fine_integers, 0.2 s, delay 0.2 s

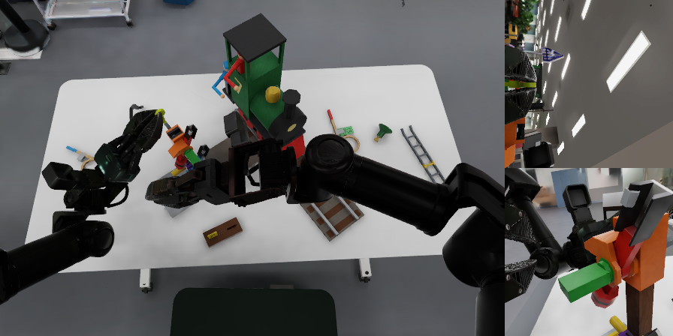R 354 190 243, -8 90 -43, -6 -43 -90, 21. L 518 191 285, 54 -68 49, -79 -61 2, 6. Camera 161 -12 856, 39 1 -92, 0 -100 -1
35351,18966,24256,-20153,95,1196,2102,51766,19114,28487,11629,-5460,19729,600

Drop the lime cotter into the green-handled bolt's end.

35343,18964,24242,-20152,110,1201,2264,51865,19129,28261,11615,-5445,19749,0
